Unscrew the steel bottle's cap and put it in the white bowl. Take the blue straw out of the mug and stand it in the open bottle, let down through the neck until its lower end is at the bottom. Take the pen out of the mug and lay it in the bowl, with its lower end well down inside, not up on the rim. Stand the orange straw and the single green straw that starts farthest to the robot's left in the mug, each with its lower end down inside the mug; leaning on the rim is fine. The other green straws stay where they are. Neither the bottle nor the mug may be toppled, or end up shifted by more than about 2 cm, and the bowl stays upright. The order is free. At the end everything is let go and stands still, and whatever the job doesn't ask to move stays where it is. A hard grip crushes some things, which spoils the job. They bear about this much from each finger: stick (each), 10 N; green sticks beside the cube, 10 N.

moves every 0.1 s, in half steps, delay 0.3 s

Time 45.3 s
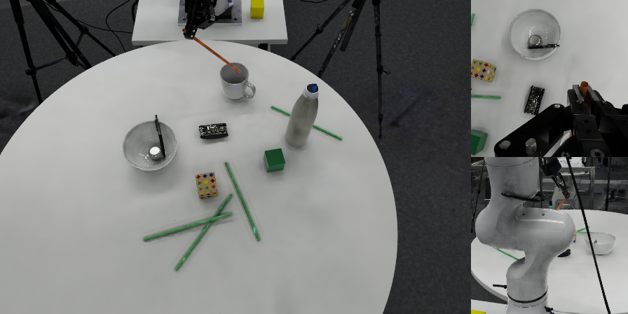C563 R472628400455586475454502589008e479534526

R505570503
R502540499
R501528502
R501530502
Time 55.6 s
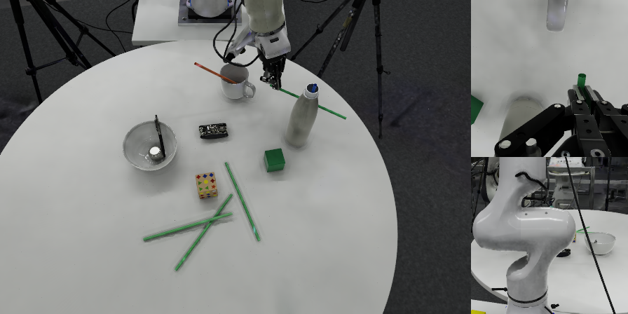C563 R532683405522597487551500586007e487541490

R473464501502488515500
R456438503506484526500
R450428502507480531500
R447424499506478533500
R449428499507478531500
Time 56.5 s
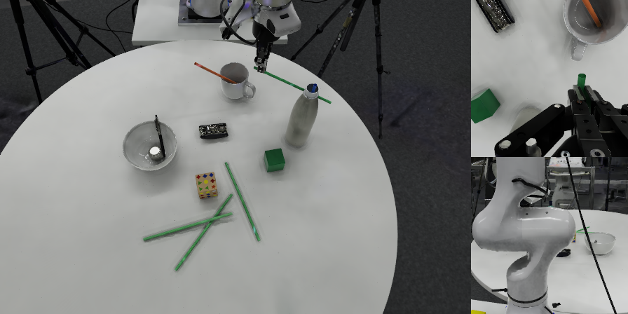C563 R515660405491599495526507596007e483536504

R451428500507478531500
R449428499507478531500
R451428500507476531500
R451428500507476531500
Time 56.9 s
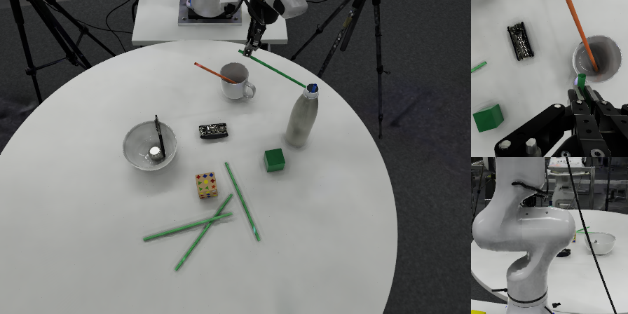C563 R504645405469595496507507599007e482535510

R451440500507478531500
R451450500507478531500
R451468498507478531500
R451476500505476530500
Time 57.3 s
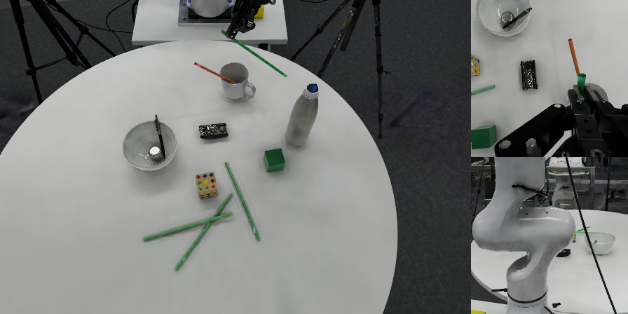C563 R493630405449586493489502599007e481534513

R452490500505476530500
R452496500505478528500
R471522499504486517500
R488544497502492509500
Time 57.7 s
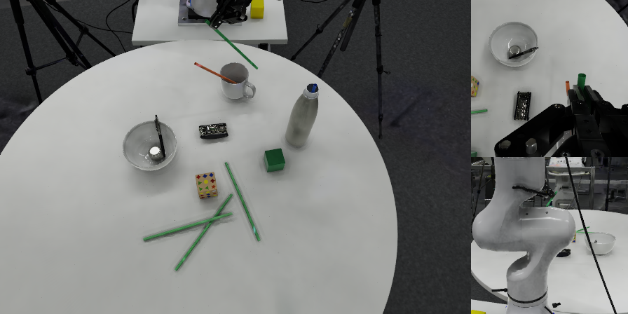C563 R482624404432572486472493596007e481534515

R503564495
R507568496
R509562496
R505540497
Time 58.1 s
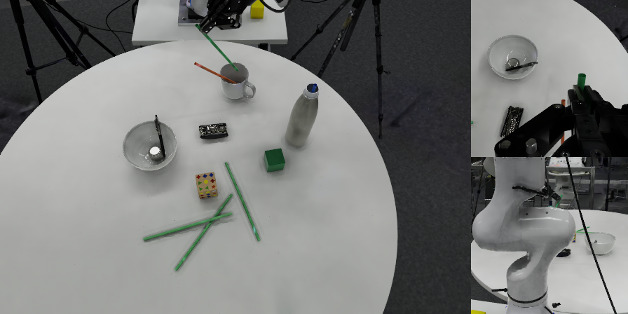C563 R479634404427566482466488593007e482534513

R505532497
R505530497
R505532497
R503526497
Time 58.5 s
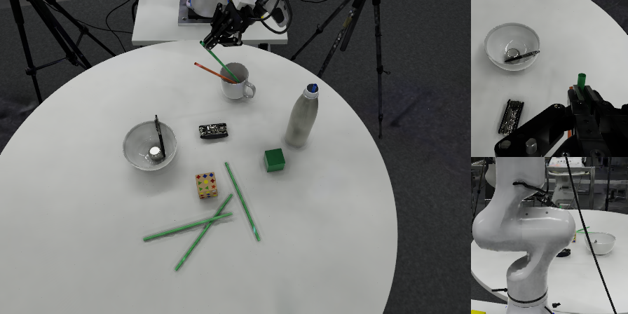C563 R480641403427566482466488594007e483535508

R502518499
R504516499
R502514499
R502514499
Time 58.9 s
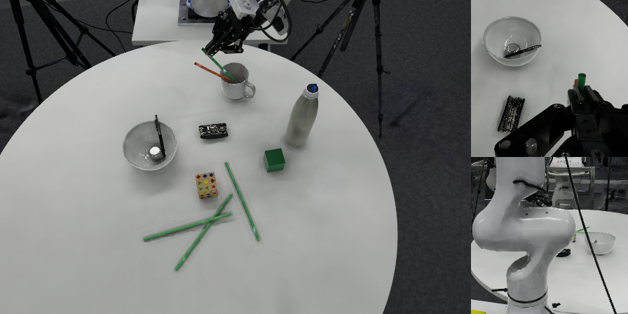C563 R480646403427566482466488594007e484536505

R502514499
R502516499
R502512499
R502506500
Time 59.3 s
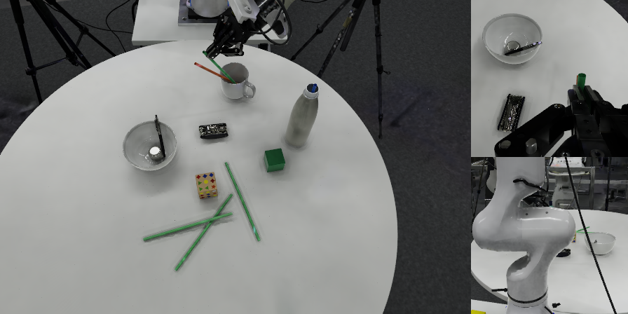C563 R481649403427566482466488594007e484536503

hold
hold
hold
R500502500500500500515
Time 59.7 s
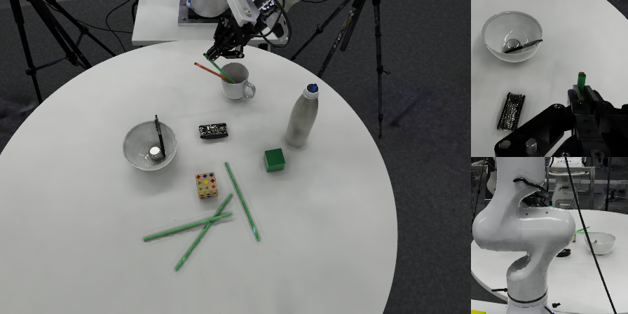C563 R481650403427566482466488593007e485537502

R500502500500500500515
R500500500500500500513
hold
R501472504
R500442510
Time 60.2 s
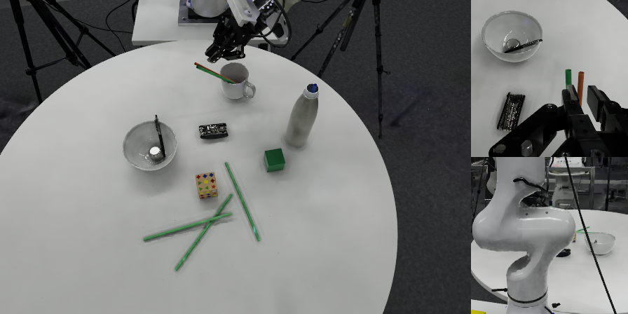C563 R481650403427566482466488593022e485536503

R499402520
R499388529
R501386529502500500528
R501390527502502500528
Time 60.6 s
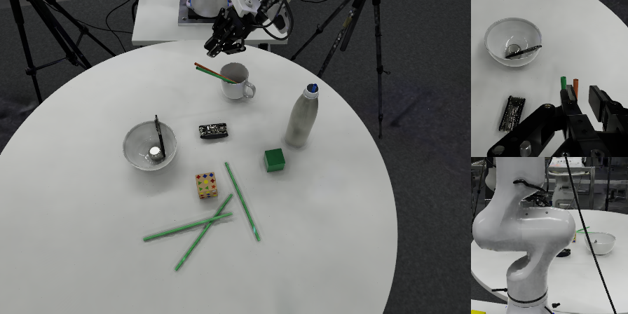C563 R481639404427566481466489594022e483535510

R500440515502502499525
R500486506502500499516
R500512500502500500506
hold
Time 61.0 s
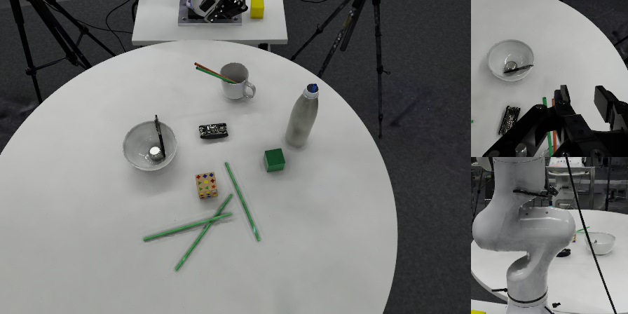C563 R481617409427566482467489594044e480534522

R500496500
hold
hold
hold
